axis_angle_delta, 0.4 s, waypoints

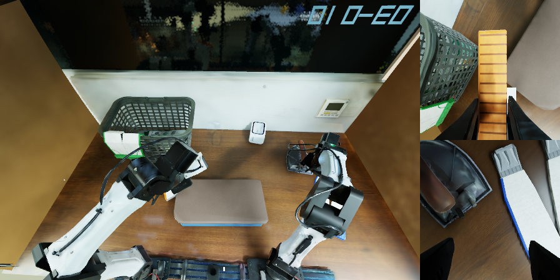R 368 -490 131, 24 -29 -93, -78 -62 -1, 76. L 254 90 321, 60 -6 -80, -72 -48 -50, 27. Camera -63 -19 862, 65 2 -76, 1 -100 -2

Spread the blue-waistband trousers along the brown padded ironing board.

right position: -5.2 -0.1 0.5; rotation: -0.11 -0.01 -0.99 17.4; gripper: 7.6
left position: 1.7 3.9 7.7; rotation: 0.21 -0.81 -0.55 17.8; gripper: 0.0
